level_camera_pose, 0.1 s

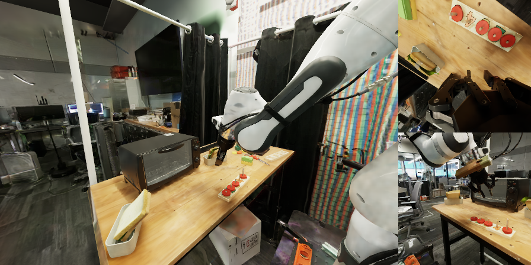R 77 284 590, -17 89 43, -32 36 -87, 32. Camera 421, -1 24 97, 100 4 0
R519571397483589543468536413032

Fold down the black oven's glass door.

R505561396486579560493559420035
